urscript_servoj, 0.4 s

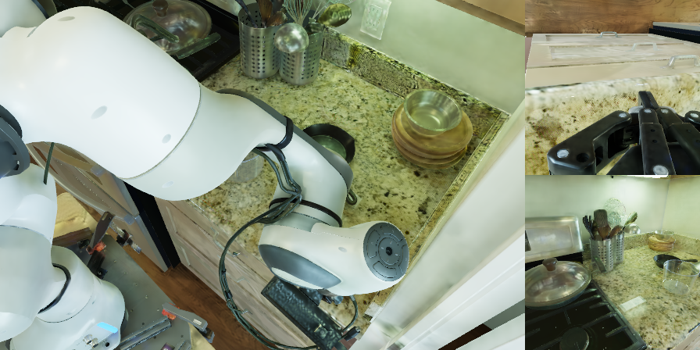R joints -39 7 -9 -139 20 130 -67, 310 -283 88, 1 35 -94, -6 94 35, 0. Camera 60 -422 852, 42 38 -83, 67 -74 0
servoj([-0.6866, 0.1154, -0.1638, -2.4323, 0.3467, 2.2605, -1.1732])
rq_move(255)

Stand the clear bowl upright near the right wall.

servoj([-0.5552, -0.1044, -0.0692, -2.4326, 0.1074, 2.0605, -0.7402])
rq_move(140)
